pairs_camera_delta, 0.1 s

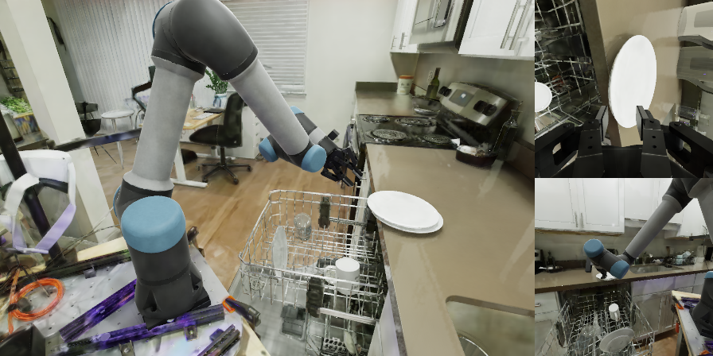R 273 0 826, 70 71 -10, 53 -60 -60, 32. Camera 463, 0 -90 -44

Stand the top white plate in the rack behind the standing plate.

position x=+8 y=+15 z=+23 rotation rx=-4.4 ry=+7.5 rz=-7.0 grip=+1
